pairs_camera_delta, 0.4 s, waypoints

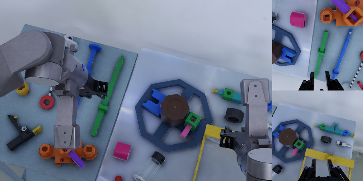R 213 88 923, 2 -19 98, 100 2 -1, 27. L -94 8 997, 21 25 95, -98 -2 22, 25. Camera 1031, 0 -41 -91

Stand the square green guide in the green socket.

R: position x=+1 y=+0 z=+0 grip=-1 | L: position x=+3 y=+11 z=-1 rotation rx=+4.7 ry=-4.6 rz=+14.5 grip=-1
